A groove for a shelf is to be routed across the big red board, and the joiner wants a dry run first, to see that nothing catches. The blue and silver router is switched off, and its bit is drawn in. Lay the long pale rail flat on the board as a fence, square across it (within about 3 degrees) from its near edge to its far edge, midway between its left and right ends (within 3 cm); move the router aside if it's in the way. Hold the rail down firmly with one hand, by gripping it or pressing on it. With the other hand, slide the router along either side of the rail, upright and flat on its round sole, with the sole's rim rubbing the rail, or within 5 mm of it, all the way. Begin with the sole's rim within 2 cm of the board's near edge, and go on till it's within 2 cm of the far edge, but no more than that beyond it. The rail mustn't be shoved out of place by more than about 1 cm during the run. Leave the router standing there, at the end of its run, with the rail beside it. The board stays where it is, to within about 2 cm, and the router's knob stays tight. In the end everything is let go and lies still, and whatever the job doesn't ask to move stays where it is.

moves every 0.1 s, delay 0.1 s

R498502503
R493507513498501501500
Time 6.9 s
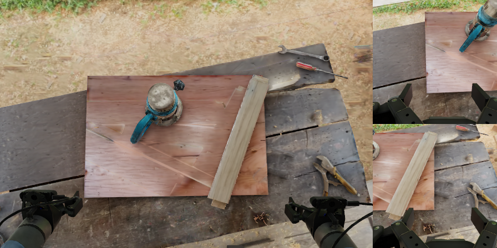C581 R588766238499589546600500501088 L407767241503588547600498498087

R486516528495503502500
R478526543492505503500
R473537553490507503500
R468549560489508503500
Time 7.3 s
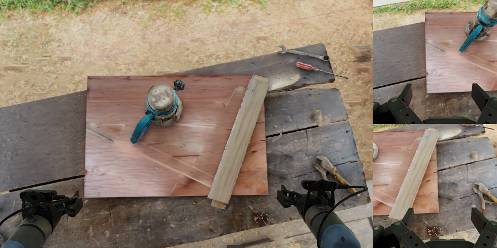C581 R580777253499593537600503494088 L407767241503588547600498498087

R464561563487509503500
R462572564487509503500
R463582561486510503500
R465590555486510502500
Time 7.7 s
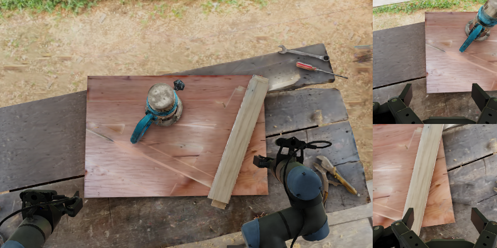C581 R568800274499597523598505483088 L407767241503588547600498498087

R467593547486510501500
R471593538488510501500
R476587529489509500500
R481576520491508500500
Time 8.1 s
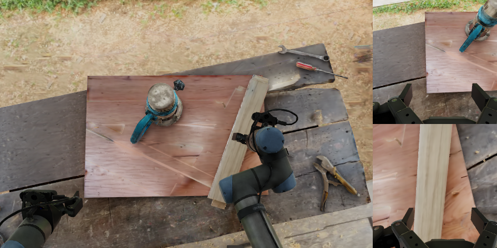C581 R557837289500600505595502469088 L407767241503588547600498498087

R486558514493505500500
R492537507496504500500
R496516504
R499504501
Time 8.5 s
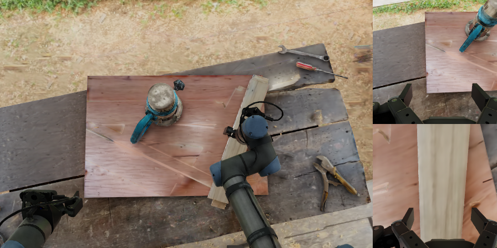C581 R554849292500600500594500465088 L407767241503588547600498498087

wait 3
L499503504500501500500
L498511517499505500500
L499525535499510501500
L504541553498516501500
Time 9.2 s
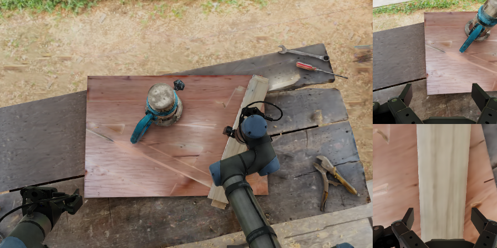C581 R554849292500600500594500465088 L407770246505588546600498493087

L512557564498519502500
L524571570497522502500
L537582569498524502500
L550590563497525502500
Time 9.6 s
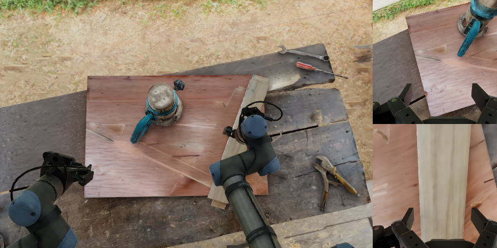C581 R554849292500600500594500465088 L414794271514590541594500467087

L559593552498524502500
L563590539498521502500
L559580525498518501500
L549563515498515501500
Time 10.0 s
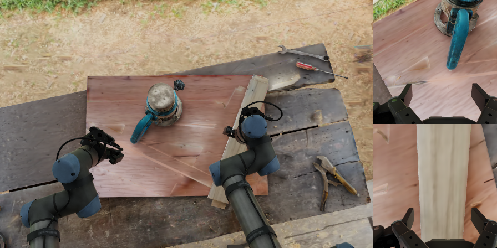C581 R554849292500600500594500465088 L438829287524591533580501441087

L532540507499510501500
L515518502500504501500
L504504500
hold
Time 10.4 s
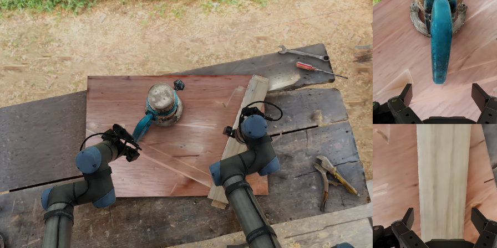C581 R554849292500600500594500465088 L444837288525592531577501436087

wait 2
R501504500 L502503503
R501508500 L503508506500501500500
R501511499 L505512508
R501511498 L505512507
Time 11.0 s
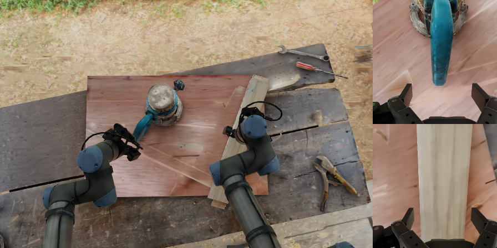C581 R554852292500600500594500465088 L445839290525592531576501435087

R501508499 L504508504
R501507499 L502508504
R501507499 L502508504
R501508499 L503509504
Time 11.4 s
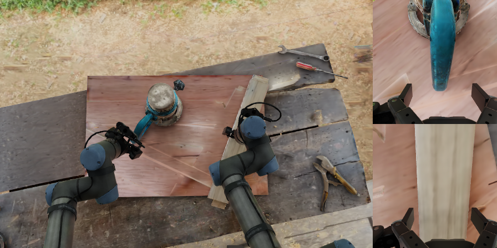C581 R554854292500600500594500465088 L446842291525592531576501435087

R501508499 L503507504
R501507499 L503507504
R501506499 L503507504
R501506499 L503506503
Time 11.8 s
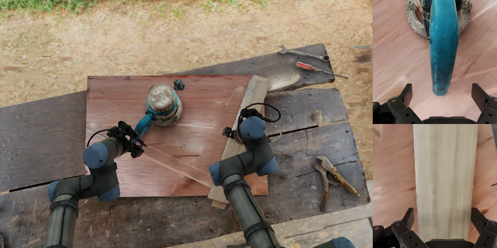C581 R554856292500600500594500465088 L447845292525592531576501435087

R501506499 L502505503
R501505499 L502505502
R501505499 L501505502
R501506499 L502505502
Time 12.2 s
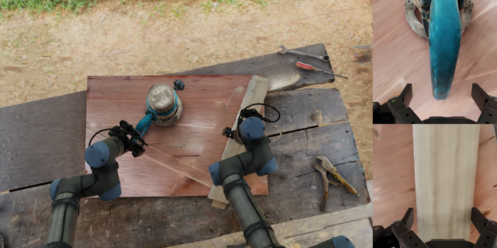C581 R554857292500600500594500465088 L448846293525592531576501435087

R500500500 L500500500
R500500500 L500500500
hold
R500498499
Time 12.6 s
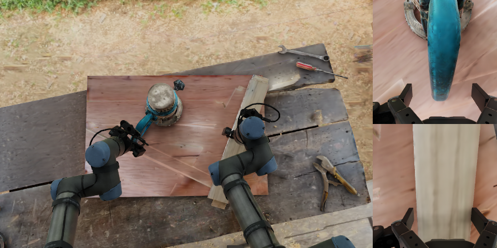C581 R554857292500600500594500465088 L448846293525592531576501435087

hold
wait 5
L501501501
R501500500 L501503501
L501503502
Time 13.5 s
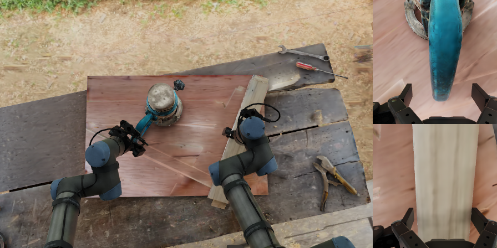C581 R554856292500600500594500465088 L448847293525592531576501435087

R501499500 L502503501
L502502501
R501499500500499500500 L502502501
L502502501
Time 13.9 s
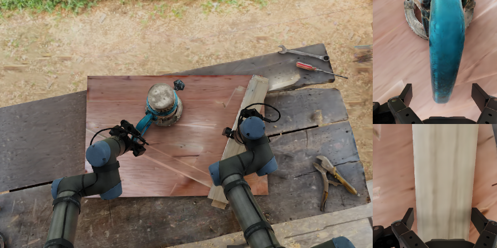C581 R554856292500600500594500465088 L448848294525592531576501435087

L502502501
R500500500 L502502501
L502502501
R501500500 L502502501
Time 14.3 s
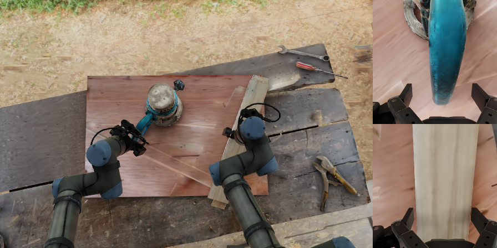C581 R554856292500600500594500465088 L448849294525592531576501435087

L502502501
L502502502
R500501499 L502502502
L502502502
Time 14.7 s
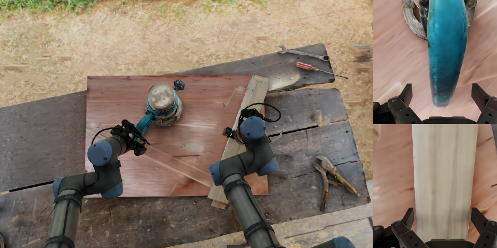C581 R554856292500600500594500465088 L449850295525592531576501435087

hold
hold
hold
hold
R500502500 L500499500500500500460
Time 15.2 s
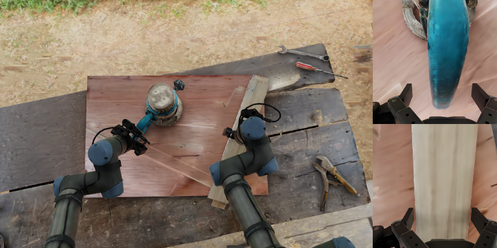C581 R554856292500600500594500465088 L449850295525592531576501435087

R500504500 L500499500500500500460
R500504500 L500499500500500500460
R500505499 L500499500500500500460
R500505500 L500500500500500500467
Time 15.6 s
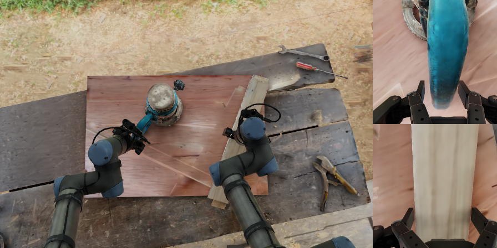C581 R554857292500600500594500465088 L449850295525592531576501435038

R500506500 L500500500500500500475
R500505500 L500499500500500500489
R500504500 L500499500500500500488
R500504500 L500500500500500500488
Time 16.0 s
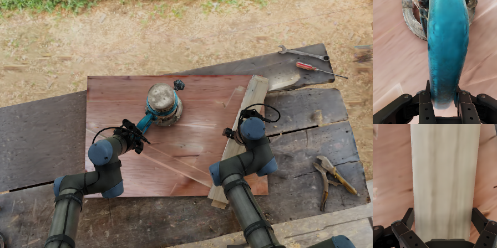C581 R554858292500600500594500465088 L449850295525592531576501435031

R500505499
R500505499
R500505499
R500504500
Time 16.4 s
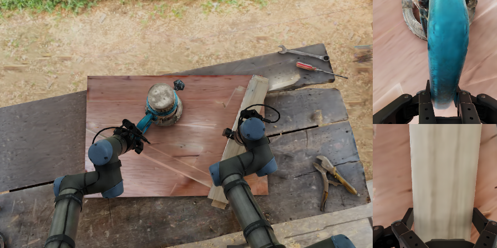C581 R554859292500600500594500465088 L449850295525592531576501435031

R500504500
R500504500
R500505500
R500505500
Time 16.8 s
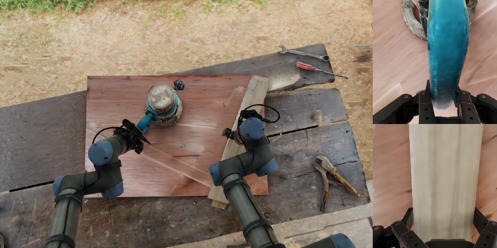C581 R554860292500600500594500465088 L449850295525592531576501435031

R500504500
R500502499
hold
hold
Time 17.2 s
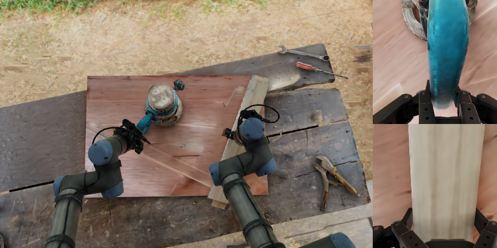C581 R554861292500600500594500466088 L449850295525592531576501435031

hold
hold
R500500500500500500481
R500500500500500500481
R500500500500500500482
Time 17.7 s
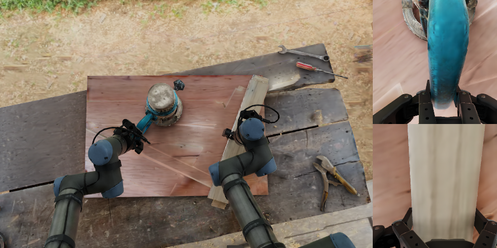C581 R555861292500600500594500466085 L449850295525592531576501435031

R500500500500500501484
R500498500500500501484
R500496500500500500484
R500495500
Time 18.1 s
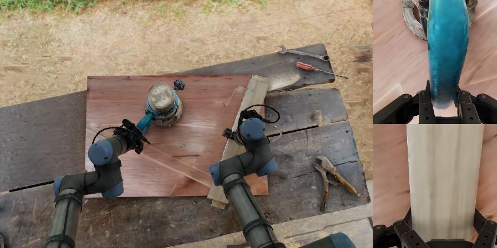C581 R555861291500600500594500466085 L449850295525592531576501435032

R500494501
R500492502
R500492502
R500493502
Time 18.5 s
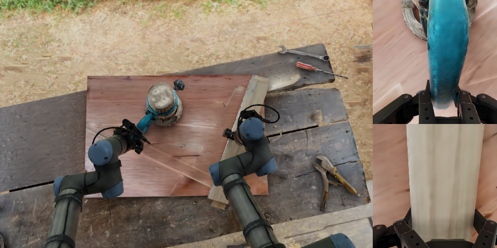C581 R555860291500600499594499466085 L449850295525592531576501435031

R500494502
R500494502
R500494502
R500494502
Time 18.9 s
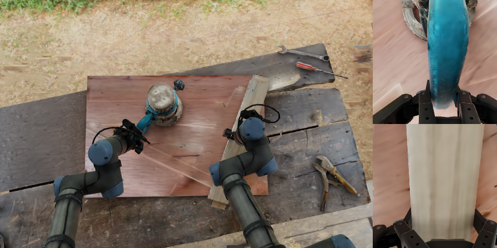C581 R555859291500600499594499466085 L449850295525592531576501435031

R500494502
R500493502
R500493502
R500493502
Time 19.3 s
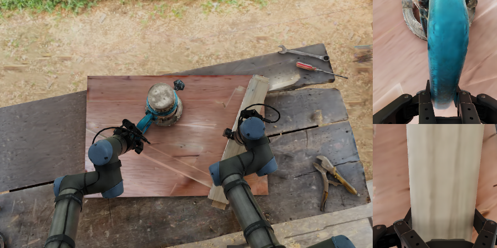C581 R555858291500600499594499466085 L449850295525592531576501435031

R500494502
R500494502
R500495502
R500496502
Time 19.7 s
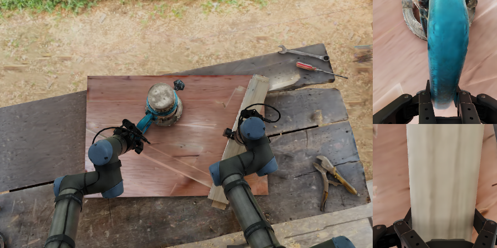C581 R554857291500600499594499466085 L449850295525592531576501435031

R500496502
R500496502
R500497501
hold
hold
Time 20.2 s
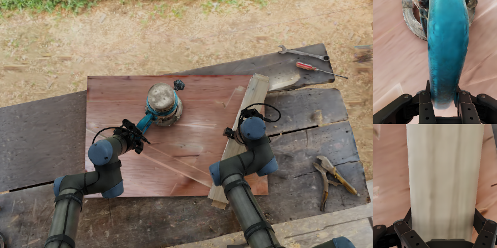C581 R554856292500600500594500466085 L449850295525592531576501435031

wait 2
R498500500 L500498500
R497500500 L500497500
R494500501500499501490 L500497499
R492500501 L500497498
R489500502500498500490 L499497497501499500490
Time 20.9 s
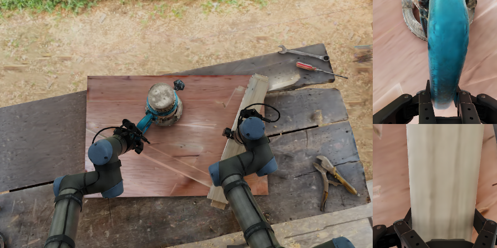C581 R553856292500600500594501466085 L449850295525592530576501435032

R487501502500498500490 L499498495
R487502502500497500490 L498498493501497500490
R487502501 L497498492500497500490
R486501502500498500490 L496498491500496500490
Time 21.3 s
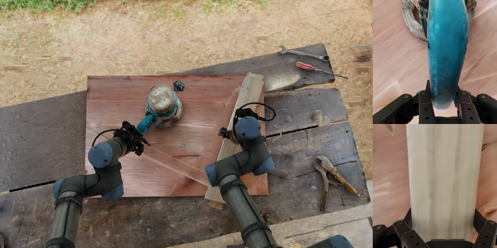C581 R549856292500600500595501469085 L449849292525592532578501437031

R486501502500498500490 L496499491500497501490
R486501502500497500490 L496499490501496501490
R487502501 L497499490501497501490
R487501501500498500490 L497499490500497500490
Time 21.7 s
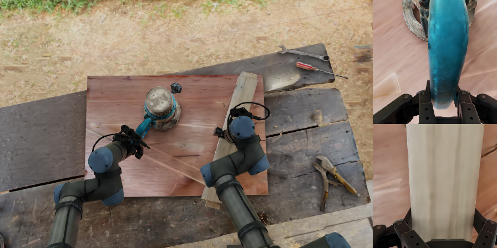C581 R544856293499600501596501472085 L449849289523592533580501440032

R487502501500498499490 L497499491500497500490
R487501502500497499490 L497499491500497500490
R487502502 L497499491501497501490
R487502502499498500490 L497498491500497501490
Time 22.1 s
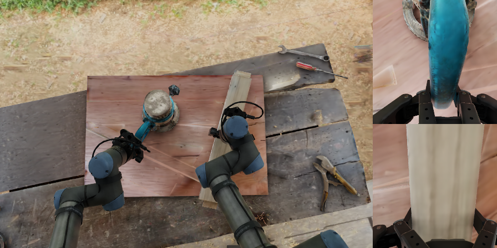C581 R539856294500600501597500474085 L448850285523592533582501443031

R487502501499498500490 L496498491500497501490
R486501501499497500490 L497498491500497500490
R487501501 L497500490501497500490
R486501501500497500490 L497499491501496500490
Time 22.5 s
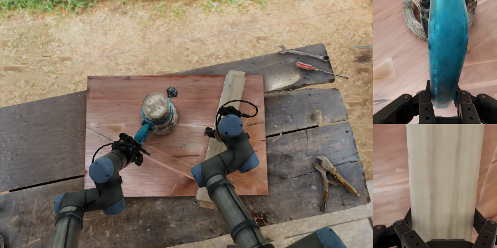C581 R534856294500600500597500477085 L448849282521592534584501445031

R487502501 L497499491500497500490
R486502501500497500490 L497498491500497501490
R487502502 L497499490500497501490
R487501502500497500490 L498499490501497501490
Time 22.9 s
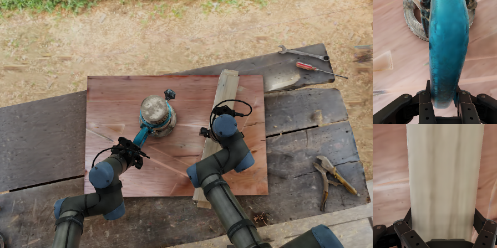C581 R529856295500600501598500480085 L447849278520592535586501449031

R487501502 L498499491501497500490
R487501502500497500490 L498499491
R486502501 L497499491500497500490
R487502501499497500490 L498499491
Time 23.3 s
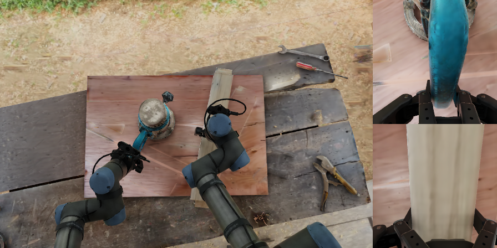C581 R525856295500600501599500483085 L447849275519592535587501451031

R487502501 L498499491500497501490
R487501501500497500490 L498499491500497501490
R486502501 L497499491500496501490
R486501502500497500490 L498499491501497500490
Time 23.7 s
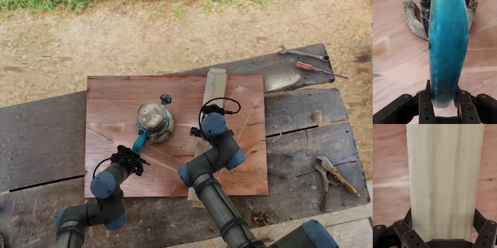C581 R520856296500600501599500486085 L447849271517592536589501455031

R487502502 L498499491501497500490
R487501501499497500490 L498499491
R487502501 L498499491500497500490
R486501501500497500490 L498499491
